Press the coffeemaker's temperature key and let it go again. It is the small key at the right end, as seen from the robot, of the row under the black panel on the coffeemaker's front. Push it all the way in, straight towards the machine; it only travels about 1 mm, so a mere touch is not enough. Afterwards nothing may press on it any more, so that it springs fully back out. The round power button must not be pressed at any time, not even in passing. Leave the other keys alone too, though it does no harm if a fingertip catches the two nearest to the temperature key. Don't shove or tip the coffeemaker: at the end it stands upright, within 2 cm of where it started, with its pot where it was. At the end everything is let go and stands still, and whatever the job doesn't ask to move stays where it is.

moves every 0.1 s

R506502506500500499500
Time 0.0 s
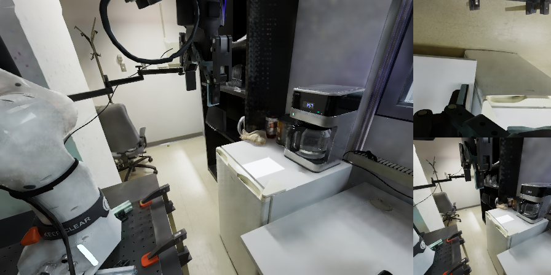C525 R494520331491598515454483587083e381449303

R513505511501500497500
R526510523502500495500
R537515534502500493500
R548520545503500491500
R556524551503500490500
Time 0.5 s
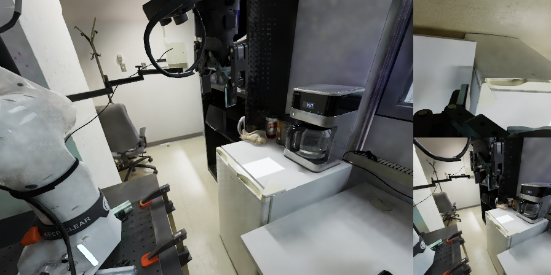C525 R502522338498598517452484587083e385447303

R561525554503500490500
R563526554503500490500
R565525554503501489500
R567523554503501489500
R569521554503501489500
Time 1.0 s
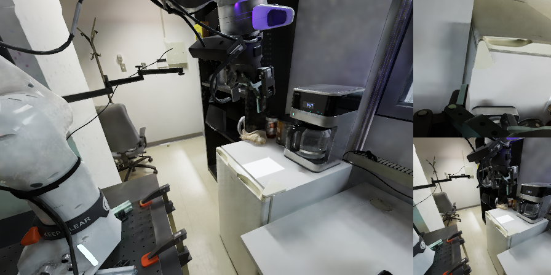C525 R526533359515596522450488586083e405441311

R570521554503501489500
R571521553503500489500
R572522553503500489500
R574522553503500489500
R575522552503499488500
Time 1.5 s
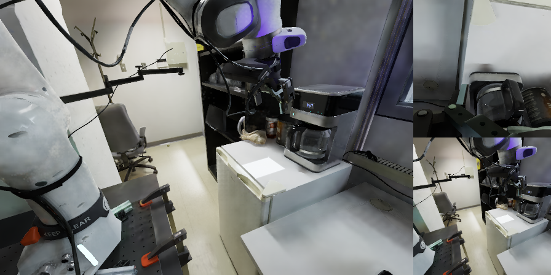C525 R548541377529592526450491586083e426440323

R577522551503498488500
R578522551503498487500
R579521550503498487500
R580521550503498487500
R579520547503499487500
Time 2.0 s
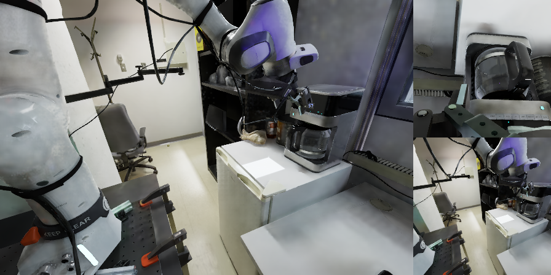C525 R570548393540587530448495585083e445446337

R577518544503499488500
R571515537503499489500
R566512531503499490500
R556508524503499491500
R549505519502499492500
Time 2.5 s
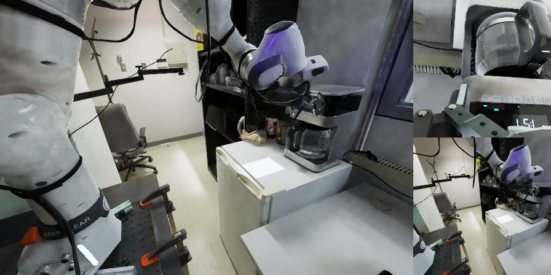C525 R591554406550581532448498585083e461459347

R537502515502499493500
R529500512502499495500
R520498508502498496500
R515497505501498497500
R511496503501499497500
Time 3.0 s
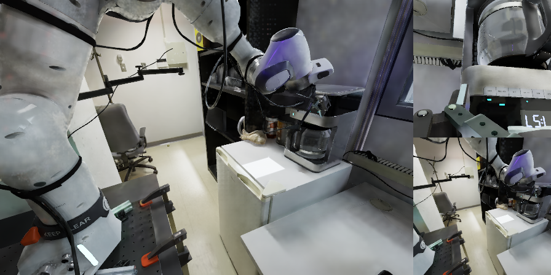C525 R599556409553578533447499585083e467464349

R509496502
R507496502
R507496502
R506497502
R504499501
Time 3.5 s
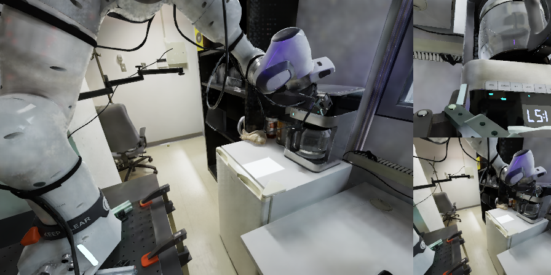C525 R600555410554577534447500585083e468465349

R503500500
hold
hold
hold
hold
hold
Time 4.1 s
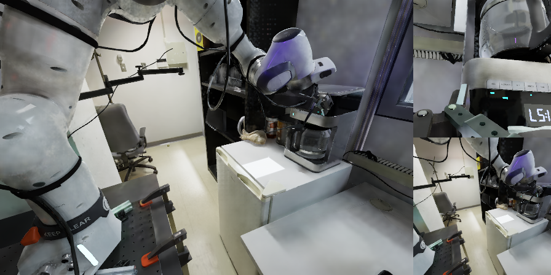C525 R601555410555576534447500585083e468466349

R500502500500500500460
R501505499500500500460
R501508499500500500460
R502510498500500500460
R503510498500500500460
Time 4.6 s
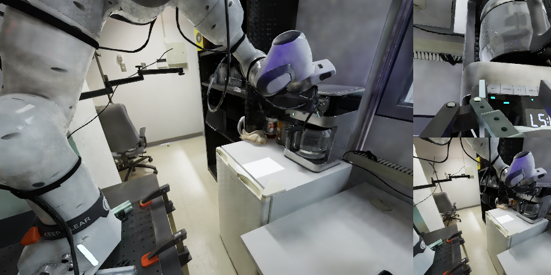C525 R601557409554577534447500585046e469466349

R504510498500500500460
R505509499500500500460
R505509499500500500469
R506508500500500500479
R507508501500500500489
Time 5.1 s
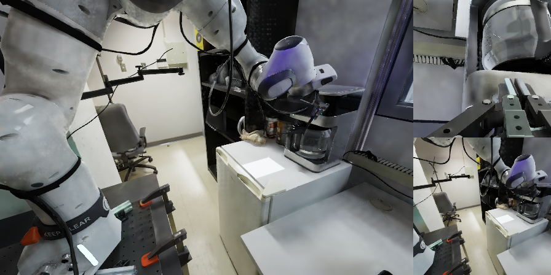C525 R602561409554577534447500585001e471468349

R508508502
R508507502
R509505503
R510503504
R510501505
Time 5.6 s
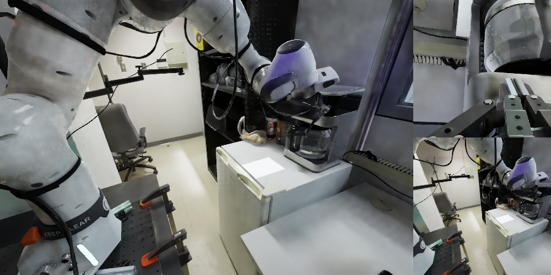C525 R605562409555576534447500585000e473471350

R510501505
R510501504
R509502504
R509502503
R508502503
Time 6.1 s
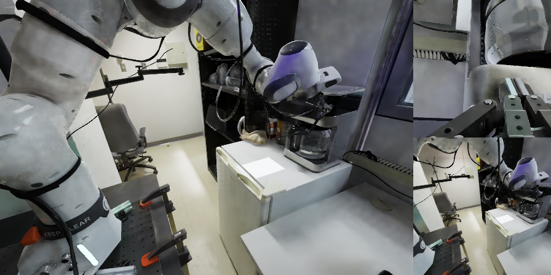C525 R608562411556575535447500585000e475473351

R509502503
R500500500500500500500
hold
hold
hold
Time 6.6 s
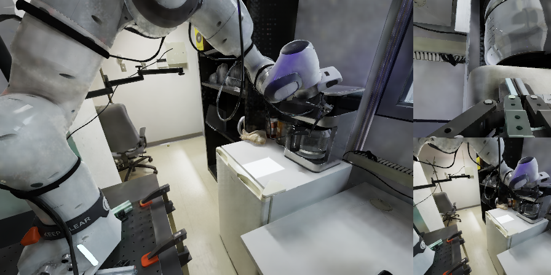C525 R608562411555576535447499585000e475473351

R495500498
R490500496
R479498491500500500540
R469497487499500501540
R459492483499500501540
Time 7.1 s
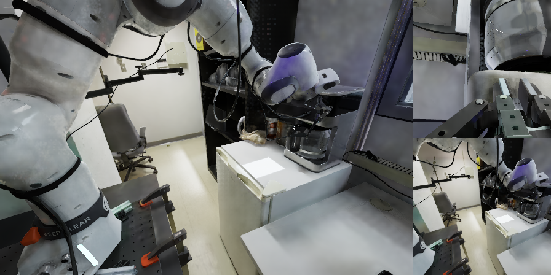C525 R606563410556575535447499585017e474472349

R451487480499499501540
R449482480499499502540
R448480479499499502540
R454481480499499502540
R459483482498499502534
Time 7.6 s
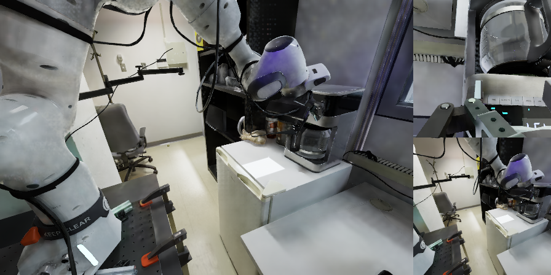C525 R595558405556574536447499585063e467463345

R467488485498499502525
R474491488498500501516
R479495491499500501506
R483497493
R486498494
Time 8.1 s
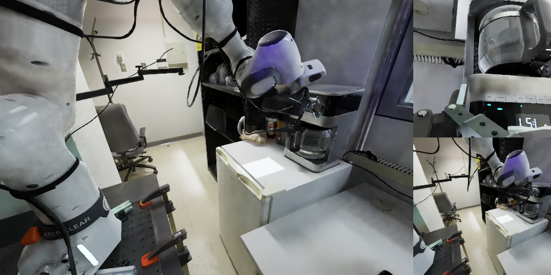C525 R590556404556575536447499585083e463459343

R488498494
R489498494
R489498494
R490497495
R492497496
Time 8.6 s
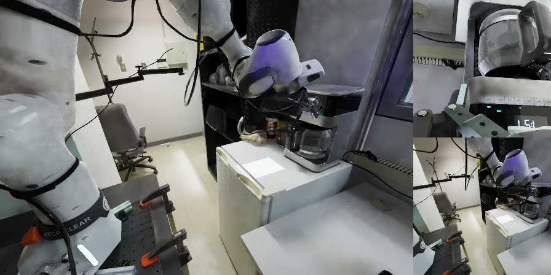C525 R588555402556575535447500585083e462457342

R495498498
R498500499
hold
R502502501
R502501501
R503501501
R503501501
R503501501
R502501502
R502501502
R502501502
R502501502
R502501502
R502501502
R502501502
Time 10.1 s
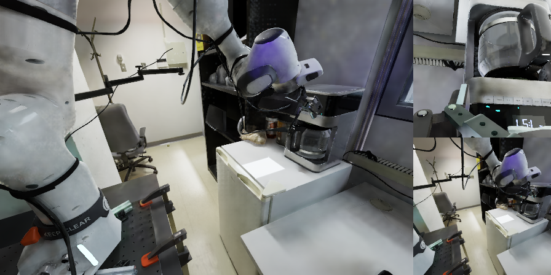C525 R587555402555575535447500585083e461456342

R502501501
R502501501
hold
hold
hold
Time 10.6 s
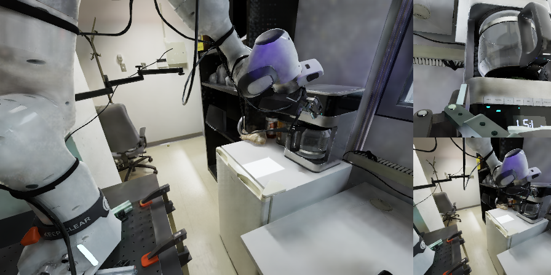C525 R588555402555575535447499585083e462457342

hold
hold
hold
hold
hold
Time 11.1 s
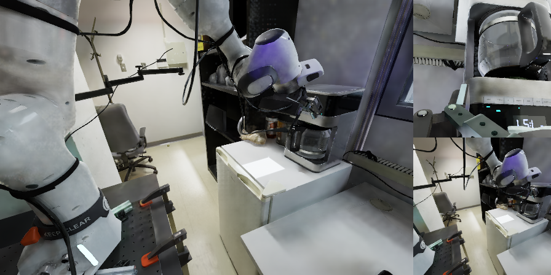C525 R588555402556575535447499585083e462457342

hold
hold
hold
hold
hold
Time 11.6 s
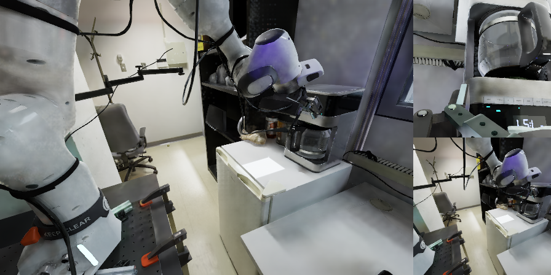C525 R588555402556575535447499585083e462457342

done
